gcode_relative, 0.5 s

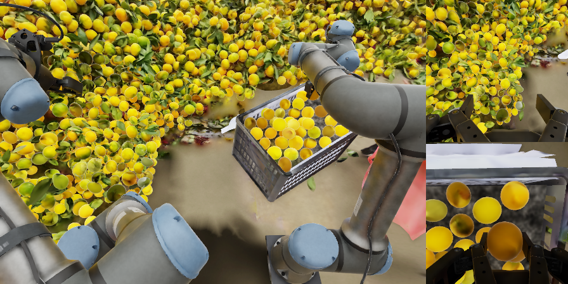R 649 -503 338, -1 -1 -100, 51 -86 0, 49. L 378 377 601, 47 -2 -88, 0 -100 2, 87. Camera -154 -26 1125, 57 -3 -82, -2 -100 2

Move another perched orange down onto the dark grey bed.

T1 G91 G1 X7.2 Y-12.3 Z-22.5 A0.0 B0.0 C0.0 S29.4
T2 G91 G1 X0.0 Y0.0 Z0.0 A0.0 B0.0 C0.0 S87.6
